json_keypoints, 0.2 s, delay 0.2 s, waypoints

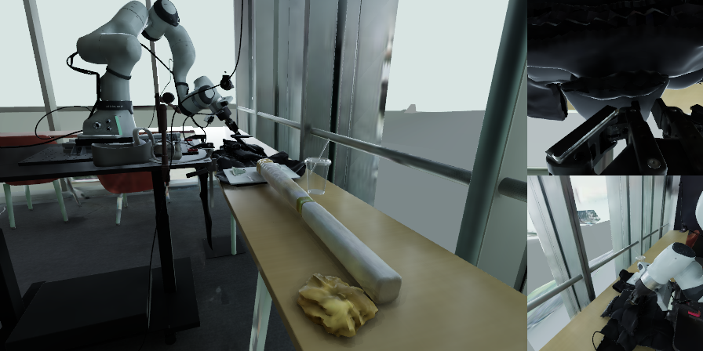R 536 220 148, 55 3 -83, -8 100 -1, 20. Camera 258 -1316 372, 25 93 -28, 96 -26 0
{"arm": {"points": [469.8, 216.2, 248.2, 537.5, 200.3, 148.5, 534.5, 240.0, 148.0]}}

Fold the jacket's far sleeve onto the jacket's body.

{"arm": {"points": [468.8, 216.3, 238.2, 534.2, 211.0, 137.3, 532.6, 230.9, 137.2]}}
